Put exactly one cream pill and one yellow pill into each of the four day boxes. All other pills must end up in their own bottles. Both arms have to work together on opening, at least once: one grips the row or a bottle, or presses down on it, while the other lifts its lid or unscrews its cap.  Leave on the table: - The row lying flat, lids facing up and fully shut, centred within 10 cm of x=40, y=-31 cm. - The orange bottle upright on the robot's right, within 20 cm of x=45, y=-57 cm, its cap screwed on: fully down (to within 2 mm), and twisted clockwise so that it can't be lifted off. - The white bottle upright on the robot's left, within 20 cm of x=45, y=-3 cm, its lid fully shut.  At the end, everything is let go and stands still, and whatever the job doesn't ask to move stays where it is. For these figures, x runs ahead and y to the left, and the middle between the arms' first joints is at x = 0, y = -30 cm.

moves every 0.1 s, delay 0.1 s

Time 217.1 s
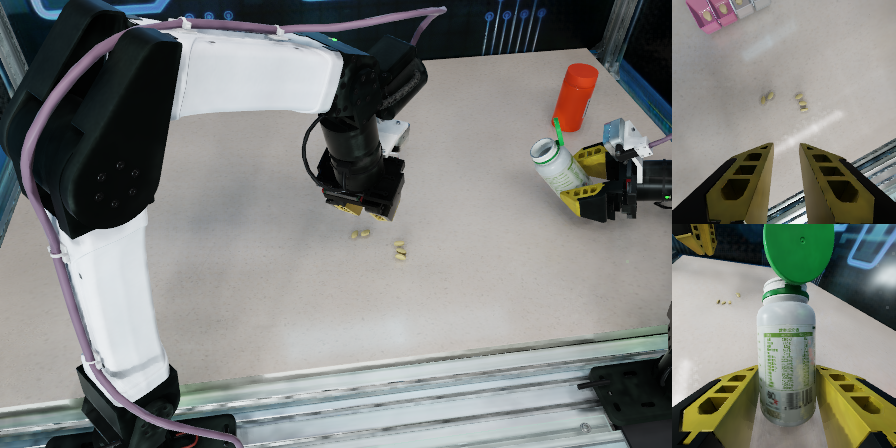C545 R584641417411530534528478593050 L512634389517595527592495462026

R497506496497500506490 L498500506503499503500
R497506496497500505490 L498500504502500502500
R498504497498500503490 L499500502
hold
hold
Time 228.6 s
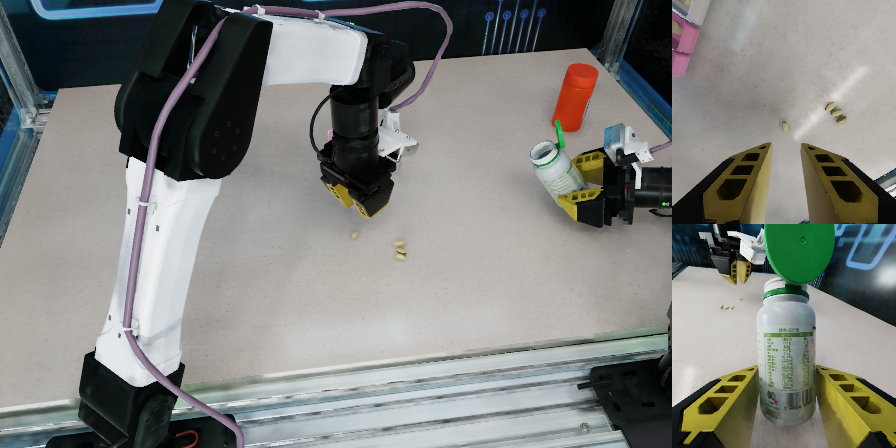C545 R583643416409526533529482594050 L509646402506600506572500430029

L500503500
L500503500
L500503500
L500502500
L500503500
L500503500
L500503500
L500502500
L500502500
L500502500
L500502500
L500502500
L500502500
L500504500500496500500
L499507499500492500500
L499511500500489500500
L500514501501487500500
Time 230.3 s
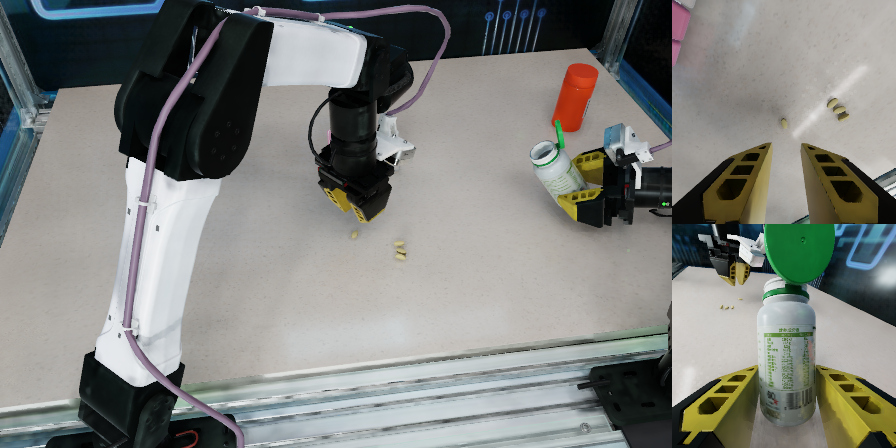C545 R583643416409526533529482594050 L508647400505600504574499433029

L502516504502490499500
L503517505502493499500
L504517506502496499500
L504516507502497499500
L503518506
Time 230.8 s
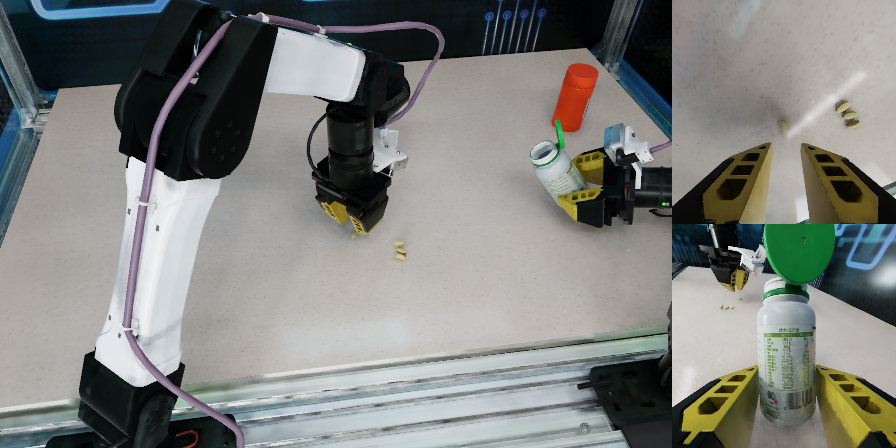C545 R583643416409526533529482594050 L507652399505600504579499439029

L502518505
L502516505
L503513505
L502510505
L502509504
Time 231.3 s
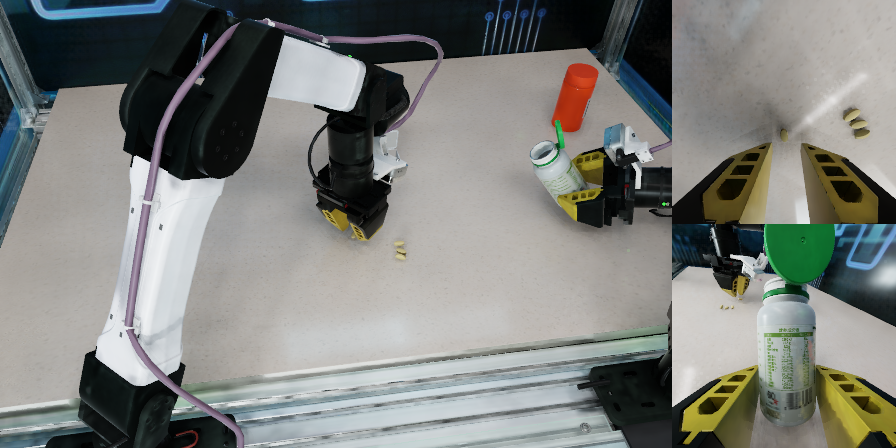C545 R583643416409526533529482594050 L507655400505600504579499439029

L501508504
L501508503
L501508503
L501507503
L501504502
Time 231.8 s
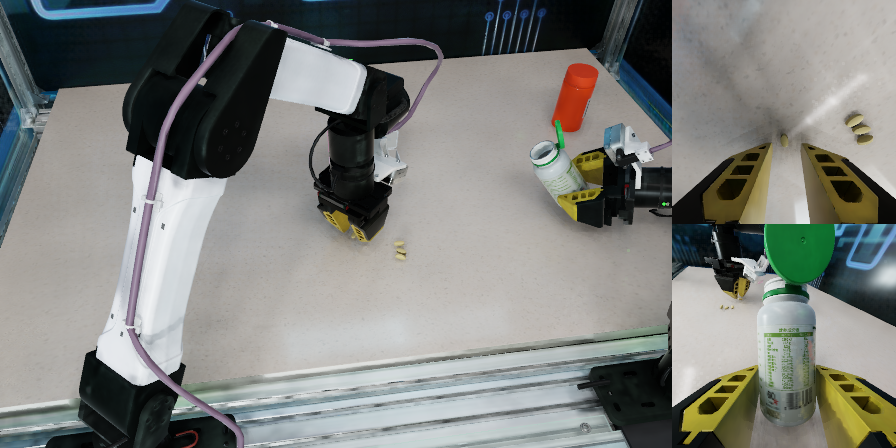C545 R583643416409526533529482594050 L508656400505600504580499440029

hold
hold
hold
hold
L500499500501501500472
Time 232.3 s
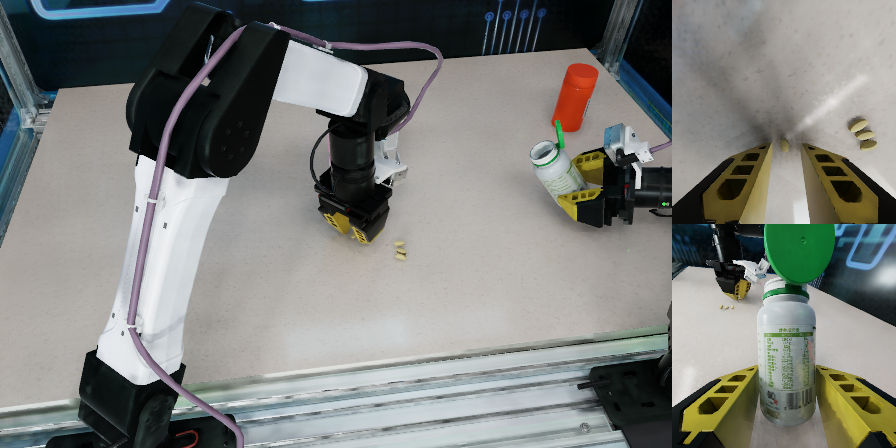C545 R583643416409526533529482594050 L508657401505600504580499441029

L500499500501501500472
L500499500501501500489
L500499500500501500495
L500499500500500500495
L500499500500500500495
L500494500
L500489500
L500476500
L500463501
L503456509505498498495
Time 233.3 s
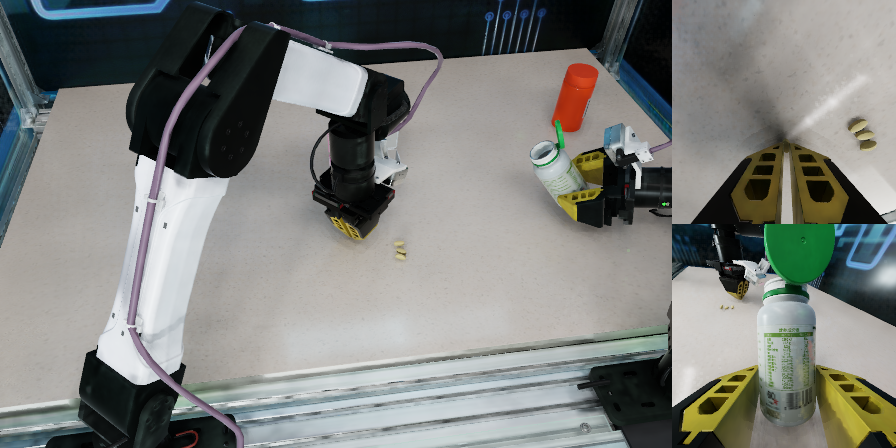C545 R583643416409526533529482594050 L508657401505600505580499441006

L504452516509495496495
L509458535518486493495
L512465553526478490495
L516471572534472486495
L521471586541468482495
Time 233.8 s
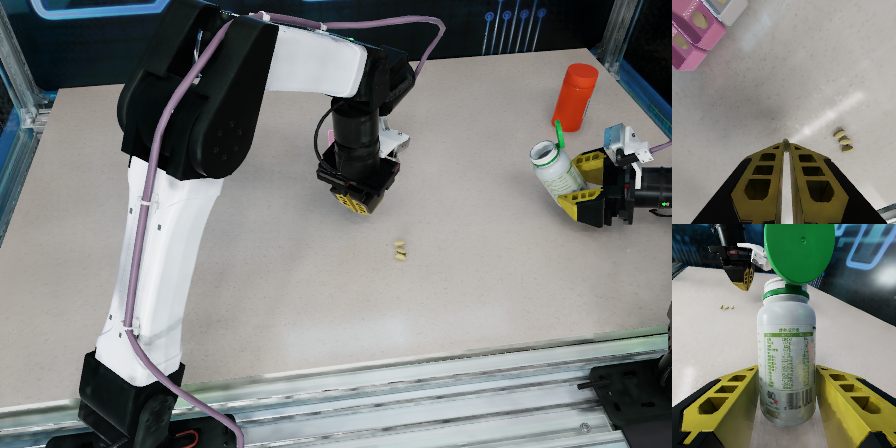C545 R583643416409526533529482594050 L511649409508598518586502450006

L519476584540469482495
L515482578536471484495
L510493562526479488495
L505503548517485492495
L502503534511491495495
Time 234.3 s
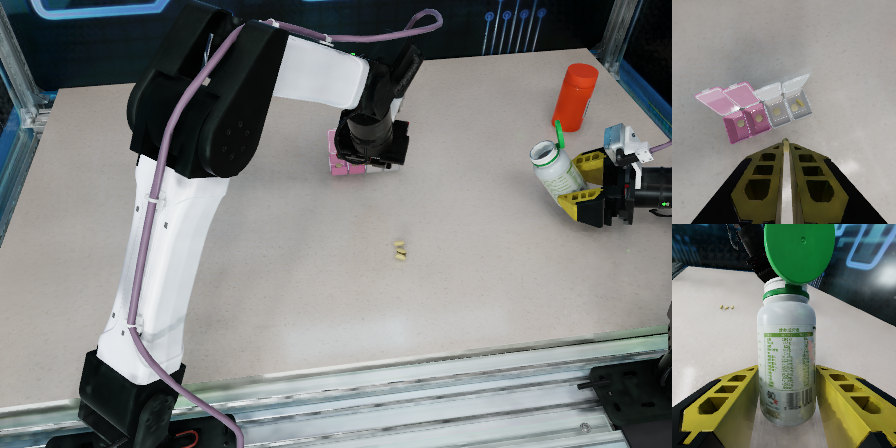C545 R583643416409526533529482594050 L517646433512583555597501477006

L500497528509493496495
L502489523509495497495
L502486520508496497495
L503486519508497497495
L503487518507497497495
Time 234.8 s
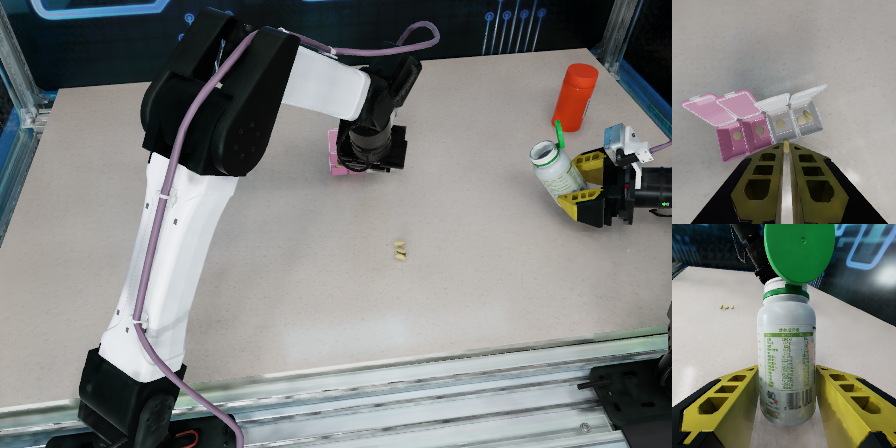C545 R583643416409526533529482594050 L516649437511581557598500481006

L502487517507497497495
L502488516506497498495
L501488514506497498495
L501491511504498498495
L500495506
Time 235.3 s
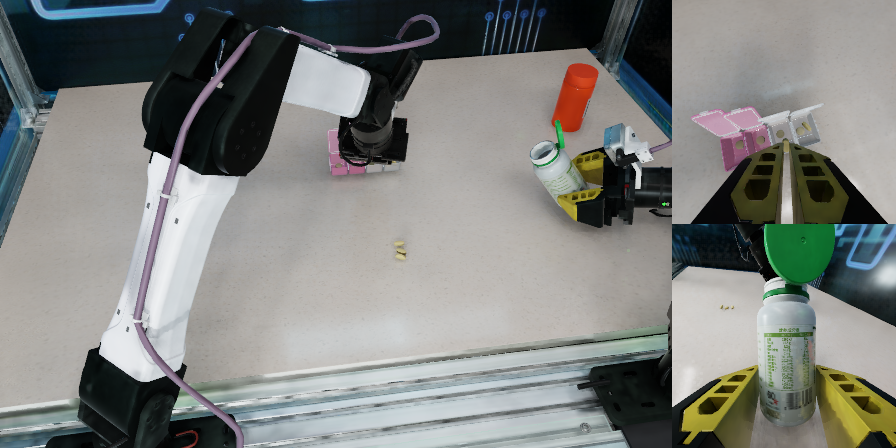C545 R583643416409526533529482594050 L517647440511578561599499483006

L500498502
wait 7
L501501499
L500501499
hold
hold
hold
hold
hold
hold
L500505499
L499509499
L499510499
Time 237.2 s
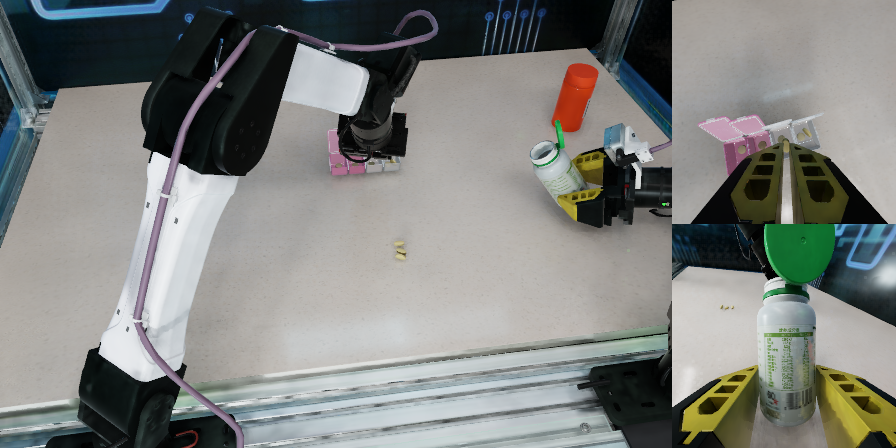C545 R583643416409526533529482594050 L517646442511577563599499484006

L499509500
L499507499500500500514
L499506499500500500508
L498506499500500500505
L498506498
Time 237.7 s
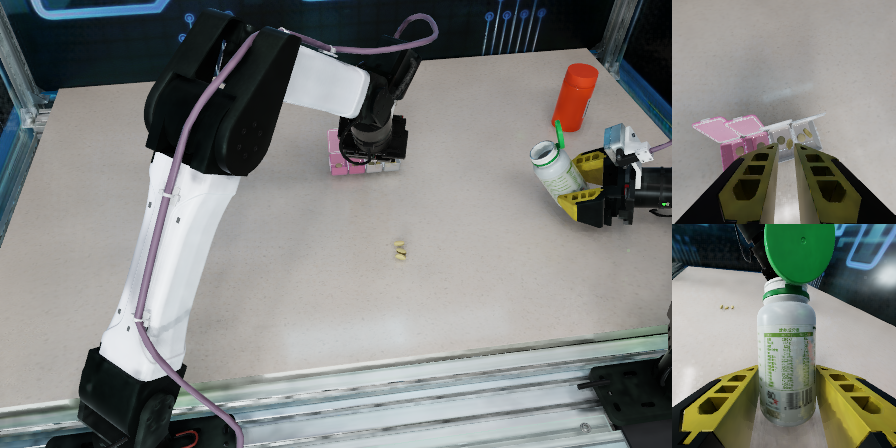C545 R583643416409526533529482594050 L517647442511577563599499484015

L498506498
L498506498
L498506498
L498501498
L498496498
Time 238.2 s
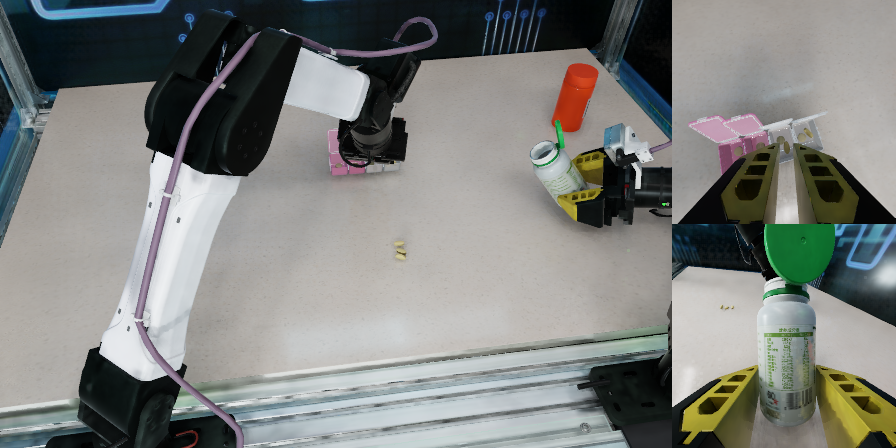C545 R583643416409526533529482594050 L517648442511577563599499484014

L498487495
L498478491500501500500
L500475476495495499500
L503472461491489497500
L506473443483477495506
L511478430477468493506
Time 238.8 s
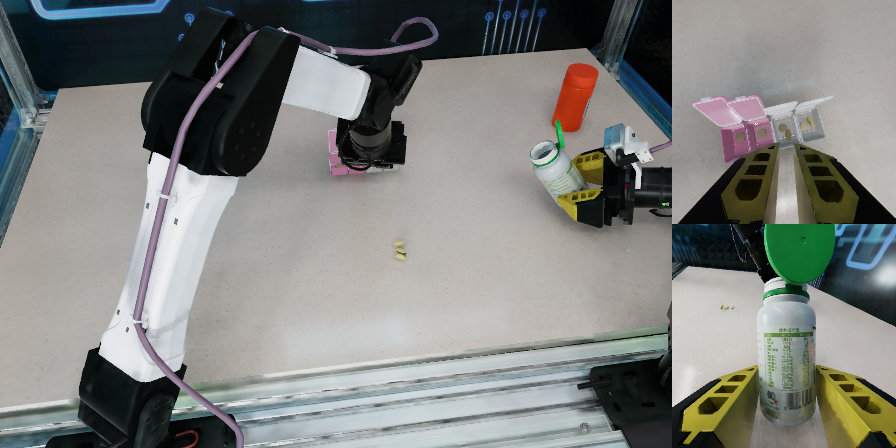C545 R583643416409526533529482594050 L516648436508581558600497491015

L511484423471460492509
L507487420468454493506
L502494418466453494507
L500504414463453495505
L496509424466462497500
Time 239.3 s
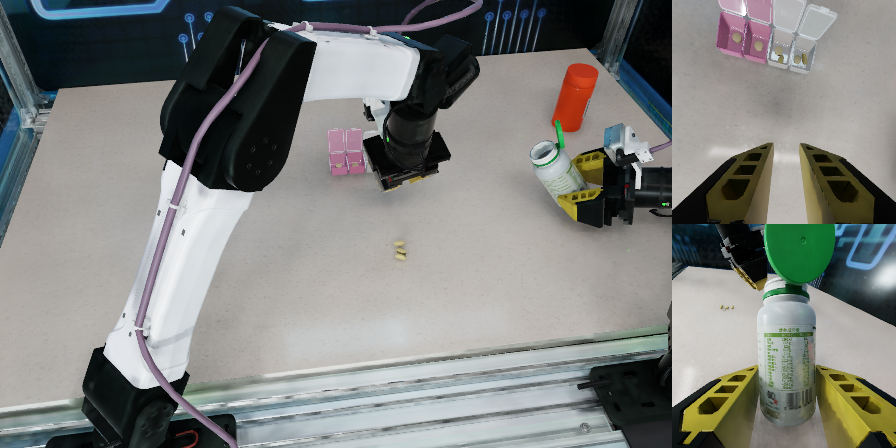C545 R583643416409526533529482594050 L524644414501594535592486537027

L495506437471470499500
L495499458481481501500
L496494471487489502500
L497493478491495502500
L497493481492498502500
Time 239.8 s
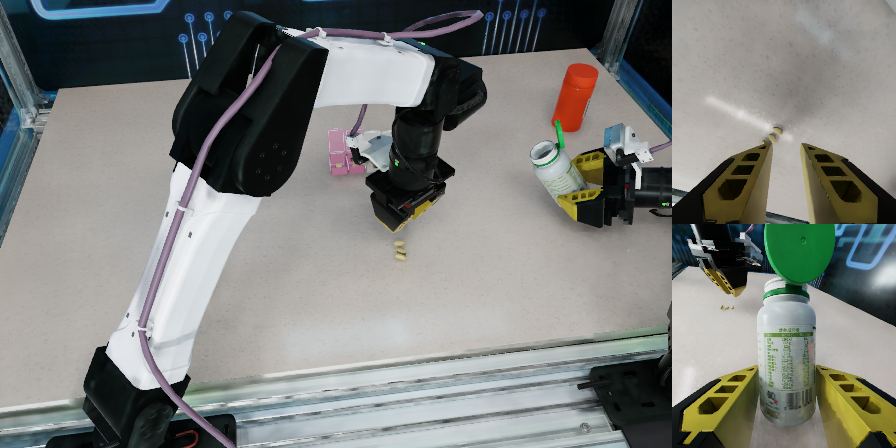C545 R583643416409526533529482594050 L524648400499599513576493564029

L496493482493499503500
L496493483494500503500
L496493485494500503500
L495495488495500503500
L494496491496500503500
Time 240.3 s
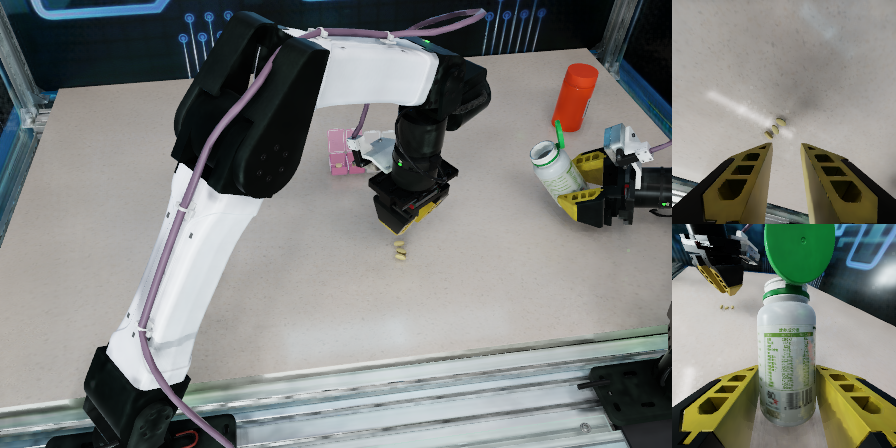C545 R583643416409526533529482594050 L525647398499600509575495566029

L493499494497500503500
L495500496
L498500499
hold
hold
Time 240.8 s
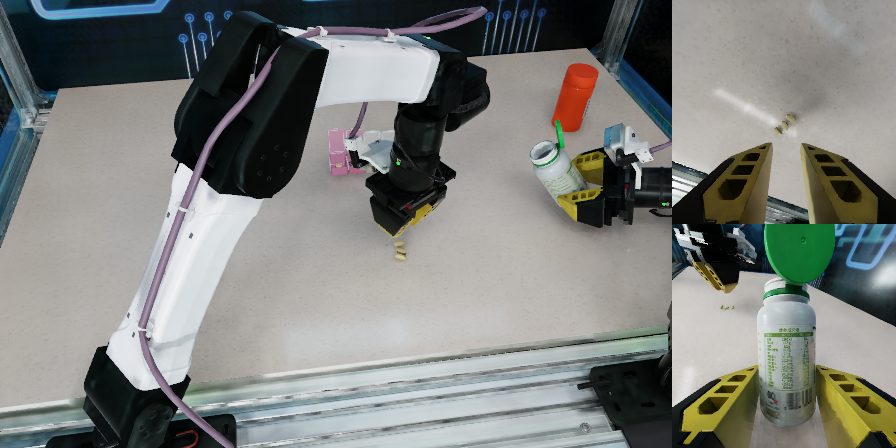C545 R583643416409526533529482594050 L523647395496600505575500566029

hold
L502500500501507500500
L502501499501515500500
L505502495501533500490
L507503492501548500490
L508505489501561500485
L509504489502568498490
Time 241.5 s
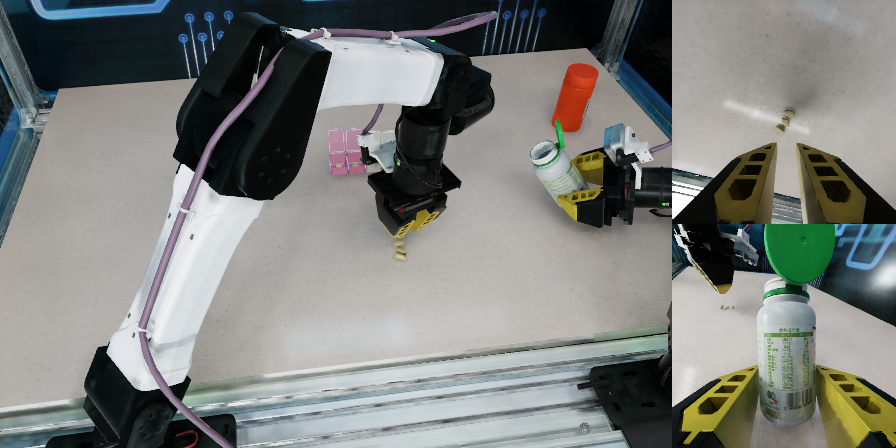C545 R583643416409526533529482594050 L524647393496600505590502543017

L511502492503566496492
L513498496504562494500
L513497500505546493494
L511499502505532494500
L509501503505520494500
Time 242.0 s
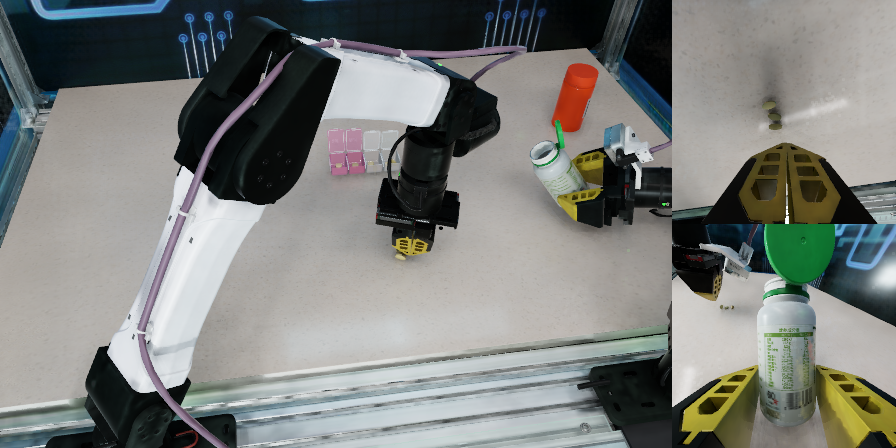C545 R583643416409526533529482594050 L527652388498600503597503477000

L508503504504512494500
L508504504504508494500
L507505505504505494500
L507506505504504495500
L506506504504504495500
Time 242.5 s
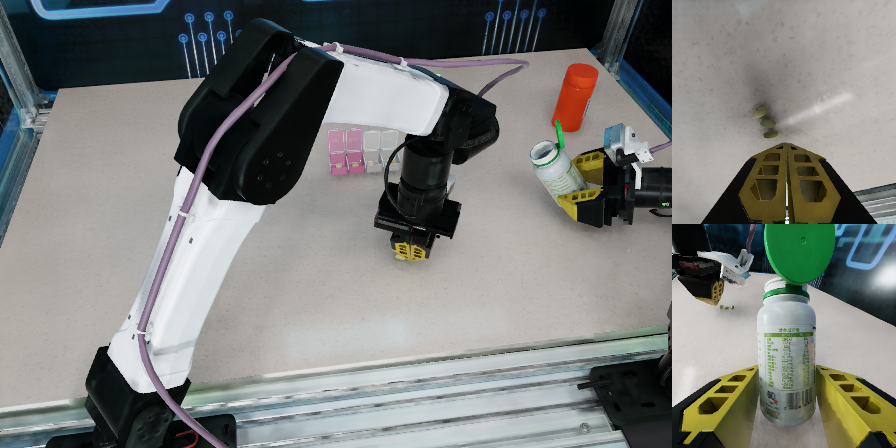C545 R583643416409526533529482594050 L527654388500600504594502467000

L506507504503503496500
L505508503503503496500
L506507504503503496500
L505507503503503496500
L505506502502503497500
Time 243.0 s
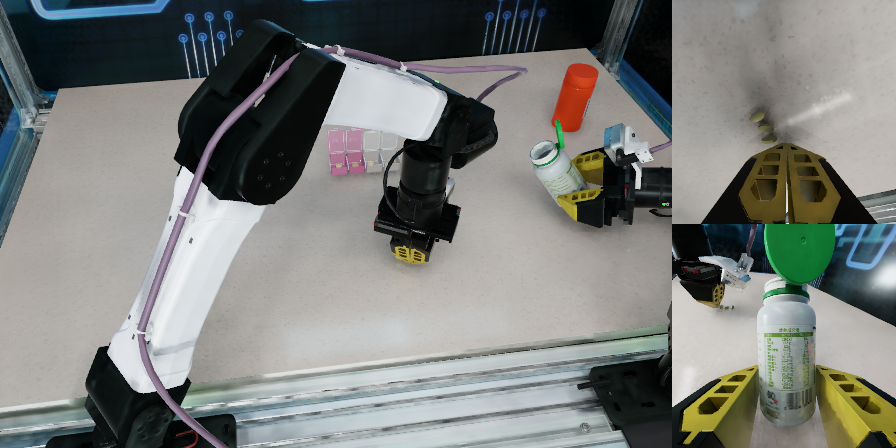C545 R583643416409526533529482594050 L527656388500600505594501466000

L504505502502503497500
L504505502502503497500
L504504502502503497500
L504504502502503497500
L504503502502502497500
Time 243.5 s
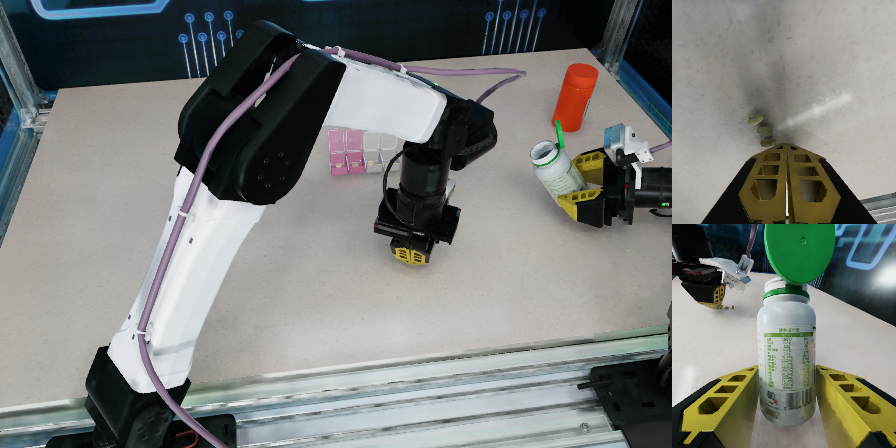C545 R583643416409526533529482594050 L527657388501600505594501465000

L504500502502502498500
L503499502
L503499502
L503499502
L503499502
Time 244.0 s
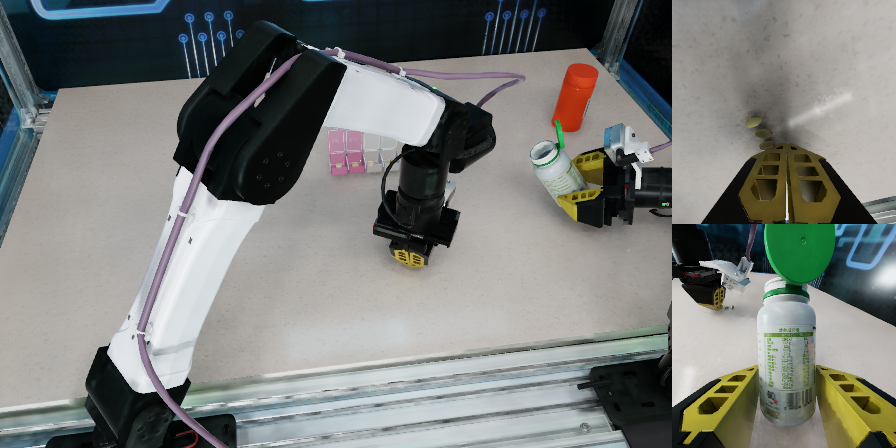C545 R583643416409526533529482594050 L528657388502600506593501464000

L503499501
L499499501
L495499501
L490499503
L486499504
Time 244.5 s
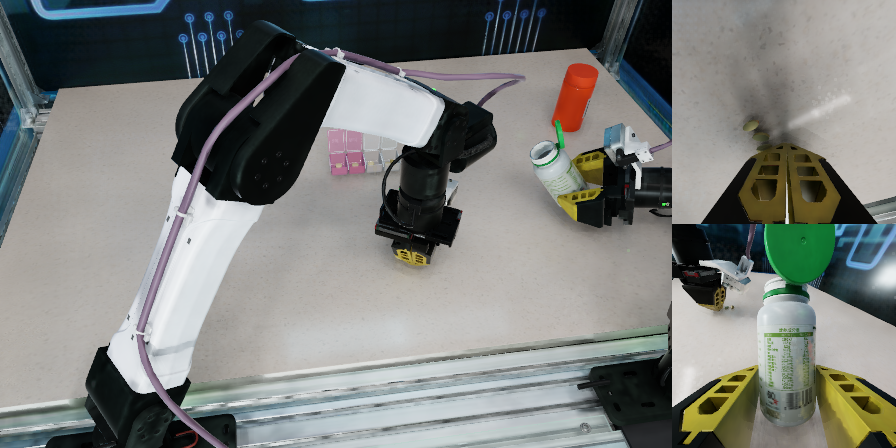C545 R583643416409526533529482594050 L529657388504600507593499463000

L482499506
L479499506
L475499507498498502500
L474499508498498503500
L476499506498498504500
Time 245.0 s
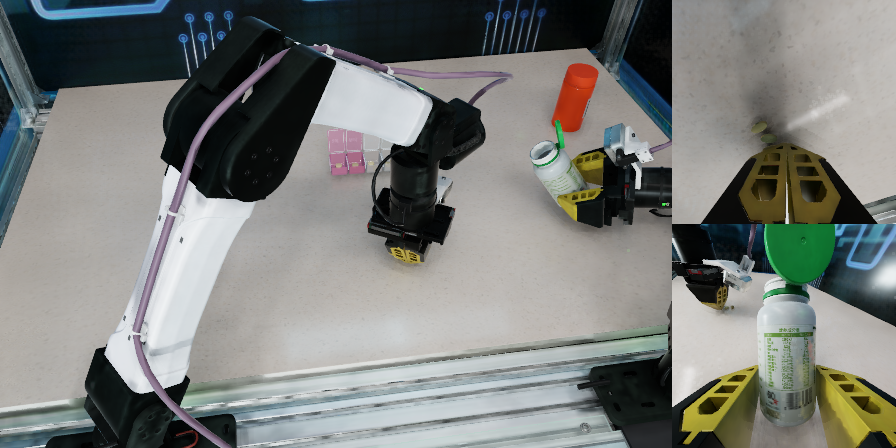C545 R583643416409526533529482594050 L526657390507599508592497462000

L479498504498498504500
L482492502499499504500
L483486501499498504500
L485476500499498504514
L487466498500498503508
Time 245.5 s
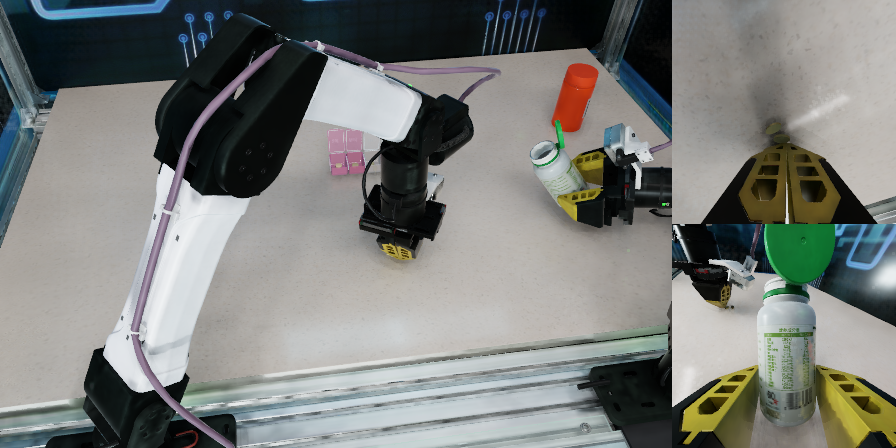C545 R583643416409526533529482594050 L524657391507599507592496462002

L490463492501498503523
L495462487503498502516
L495470490503498502511
L493480492501497504500
L488490495499496505500
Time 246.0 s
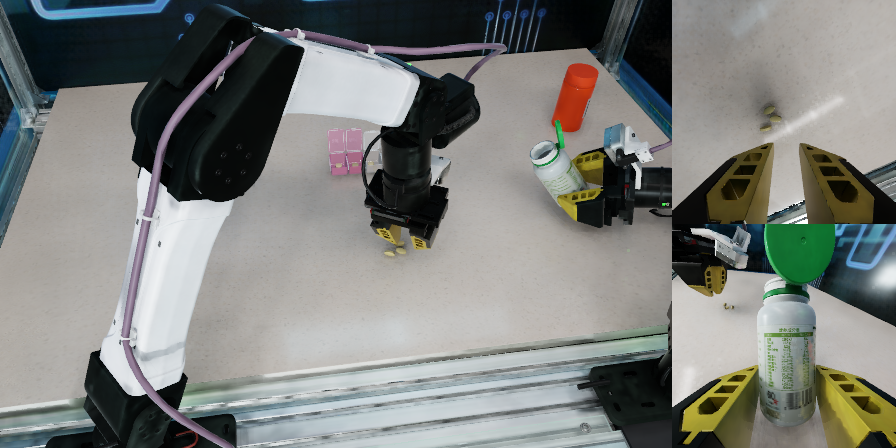C545 R583643416409526533529482594050 L526648389511599511591494460026

L484494497498495506500
L485494498499495506500
L485494498499495506500
L487494498499496505500
L490493499499497504500
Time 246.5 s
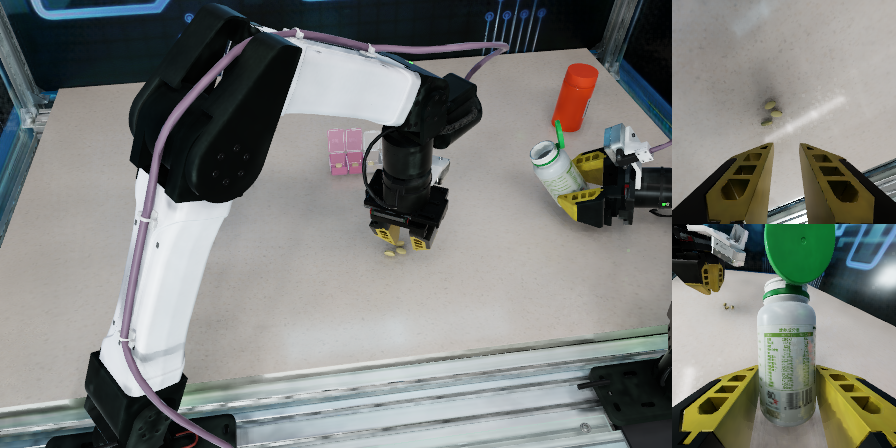C545 R583643416409526533529482594050 L524648388508599510592497461026

L495493500
L499493502
L501494503
L501497502
hold
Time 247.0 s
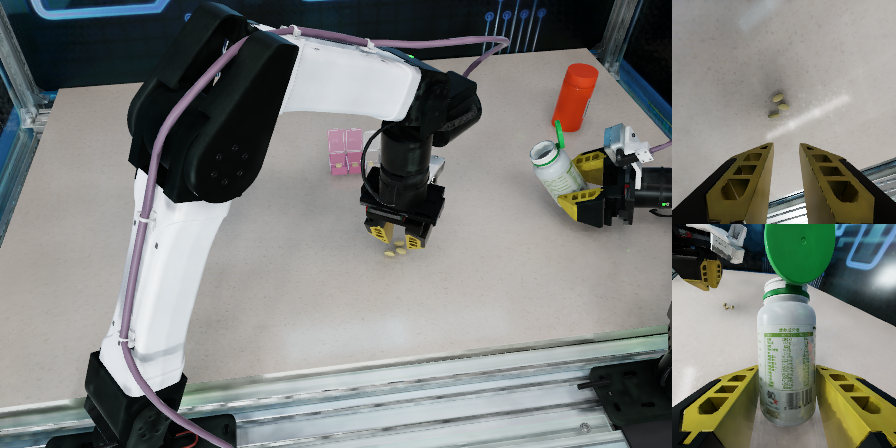C545 R583643416409526533529482594050 L522646387504599510593499463026

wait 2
L500501502500506499500
L500501503500512500500
L499502505500526500500
L499503506499539500500
L499504507499550501500
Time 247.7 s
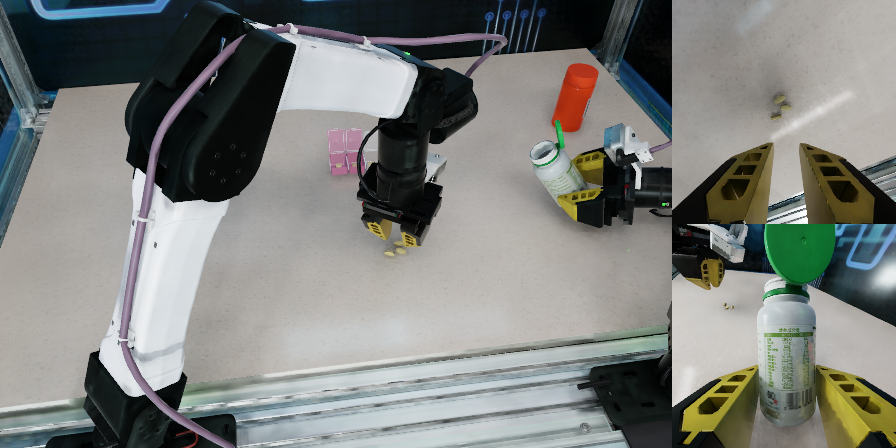C545 R583643416409526533529482594050 L521646388505599510588500453026

L500505506498556500500
L501508504497559501500
L501511501495561502500
L501515499495553502500
L501520497494545502500
